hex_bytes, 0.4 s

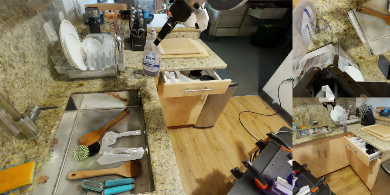R 58 232 598, -50 85 18, -36 -2 -93, 68. Camera 680, 2 68 73, 100 -2 0

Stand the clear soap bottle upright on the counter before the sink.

76D5686BF8937D48AE3C8
